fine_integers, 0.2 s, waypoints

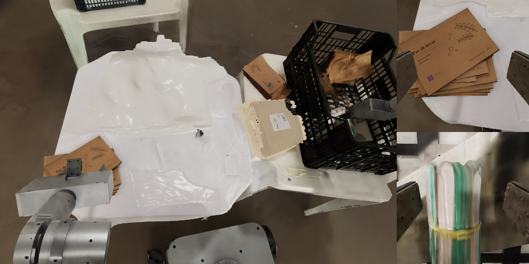R 484 -560 56, 24 -6 -97, -22 -97 1, 71. L 368 448 147, 56 2 -83, -1 -100 -3, 78. Camera 176 295 725, 41 -24 -88, -19 -96 18
48351,-56020,5634,30633,-3445,3917,7069,36797,44829,14715,-29771,283,-9021,7800

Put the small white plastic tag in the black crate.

48475,-56008,10085,30636,-3532,3867,7026,36660,44603,14699,-29776,277,-9032,7800
